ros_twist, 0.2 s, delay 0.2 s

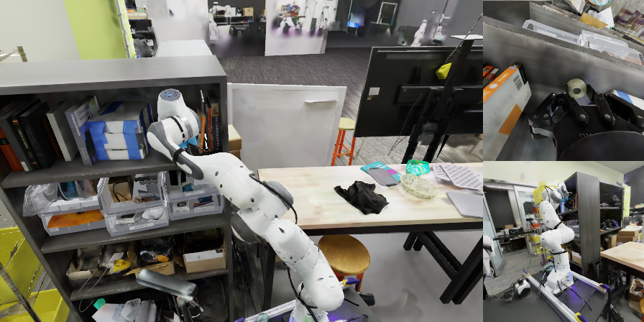R 611 377 535, 47 4 -88, -8 100 1, 47. Camera -451 469 1129, 78 -32 -54, -37 -93 0

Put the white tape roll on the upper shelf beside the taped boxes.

twist: {linear: {x: 0.000, y: 0.000, z: 0.000}, angular: {x: 0.00, y: 0.00, z: 0.00}}
gripper: {position: 0.007}
